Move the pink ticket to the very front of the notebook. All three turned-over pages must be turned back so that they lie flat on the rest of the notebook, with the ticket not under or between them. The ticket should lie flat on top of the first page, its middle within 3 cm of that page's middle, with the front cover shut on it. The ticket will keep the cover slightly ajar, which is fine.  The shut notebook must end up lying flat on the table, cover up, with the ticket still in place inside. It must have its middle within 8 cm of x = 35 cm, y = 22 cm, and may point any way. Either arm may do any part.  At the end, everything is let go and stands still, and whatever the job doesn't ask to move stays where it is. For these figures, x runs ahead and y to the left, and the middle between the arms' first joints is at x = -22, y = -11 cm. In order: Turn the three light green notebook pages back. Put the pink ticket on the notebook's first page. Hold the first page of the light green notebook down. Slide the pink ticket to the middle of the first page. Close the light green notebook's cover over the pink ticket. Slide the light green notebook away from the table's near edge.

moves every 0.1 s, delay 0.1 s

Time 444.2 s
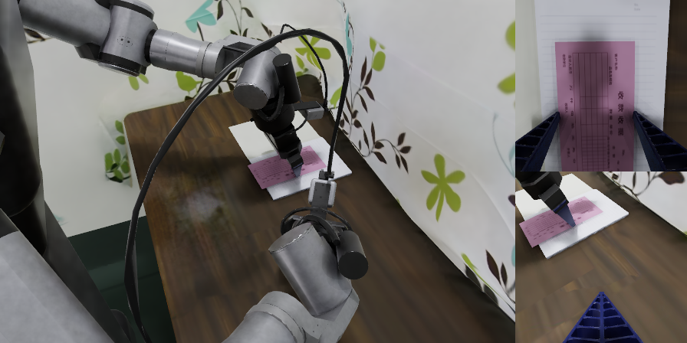C546 R530661371516557580598500481000e479592269 L520673423531594513540500409084e438590425

L510499503
L511498503
L509498502
L508498502
L508498502
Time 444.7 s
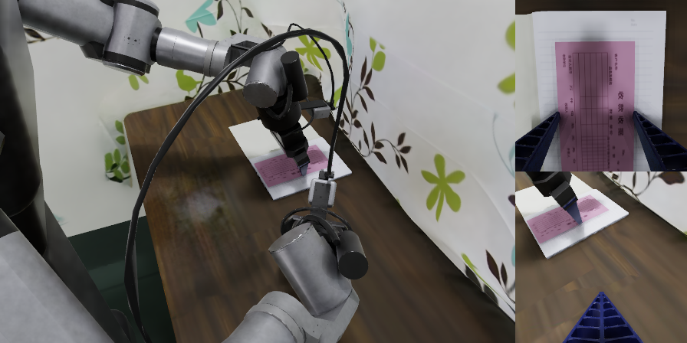C546 R530661371516557580598500481000e479592269 L524673424531594513539499408084e442588422

L508498502
L507498502
L504498501
L502498501
L502499500
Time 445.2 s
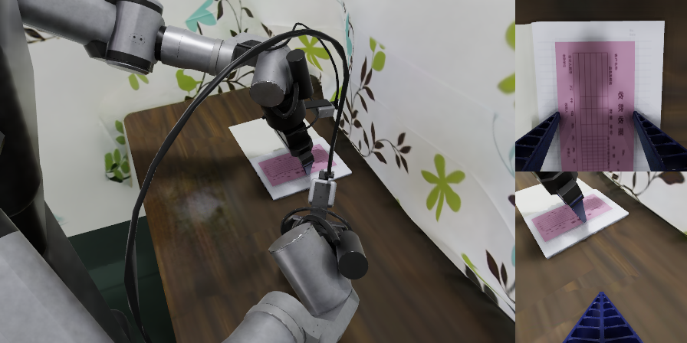C546 R530661371516557580598500481000e479592269 L526673425531594513539499408084e444586419

L502499500
L502498500
L501498500
hold
hold
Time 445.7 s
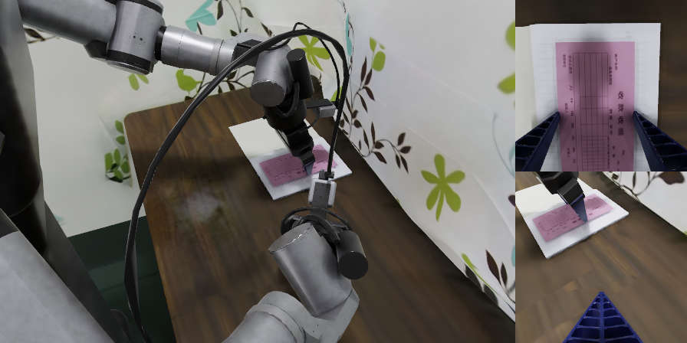C546 R530661371516557580598500481000e479592269 L527673424532594513539499408084e444586419

hold
hold
L500501501500500500520
L500500500500500500520
L500500500500500500513
